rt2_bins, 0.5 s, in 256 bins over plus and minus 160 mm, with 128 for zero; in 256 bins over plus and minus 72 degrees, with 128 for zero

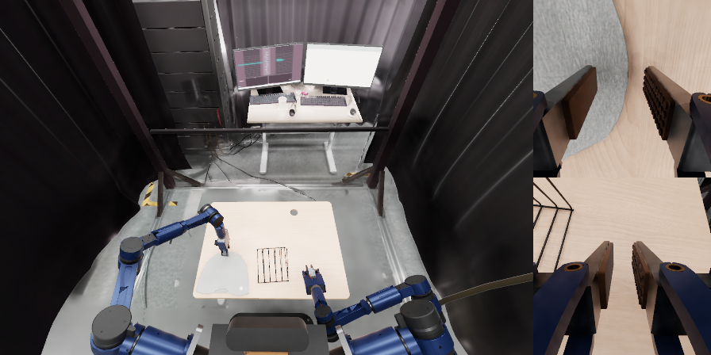R 362 -193 125, 75 0 -66, 10 -99 11, 15. L 496 242 31, 1 1 -100, 100 -3 1, 37. Camera -90 -15 1304, 67 2 -75, 1 -100 -2

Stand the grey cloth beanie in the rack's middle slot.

0 128 128 128 128 128 128 199 128 128 119 128 128 128 137
